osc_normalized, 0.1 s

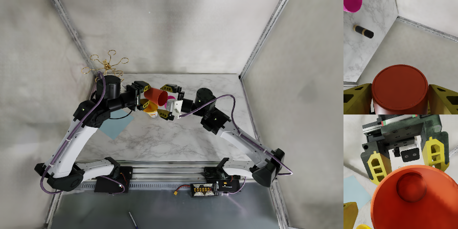R 226 35 405, 28 96 -3, 64 -17 75, 88. L 255 87 409, 60 -68 -42, 47 -12 88, 54. Camera -159 -6 948, 50 -1 -87, 0 -100 1

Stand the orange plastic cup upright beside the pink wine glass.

[0.001, 0.006, -0.003, 0.000, 0.003, 0.002, -0.89, 0.000, 0.000, 0.000, 0.000, 0.000, 0.000, 0.73]
